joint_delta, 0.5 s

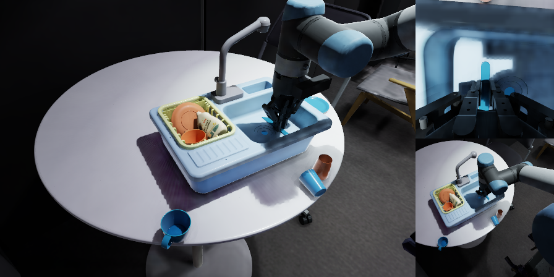R joints -196 -57 93 -127 -91 170, 659 -49 58, 0 -2 -100, 10 100 -2, 11. Camera 314 459 507, 60 -46 -65, -61 -79 1

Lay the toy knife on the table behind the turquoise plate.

R487455455586497403489
